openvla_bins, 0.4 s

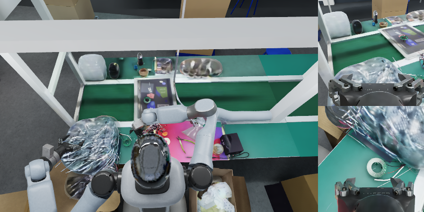R -187 234 1351, -43 58 69, -55 -78 31, 80. L -501 193 1150, 25 -36 90, 95 29 -15, 103. Camera 1352, 1 -50 -86

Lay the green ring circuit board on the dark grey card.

105 133 135 132 125 119 198 128 128 128 128 128 128 255
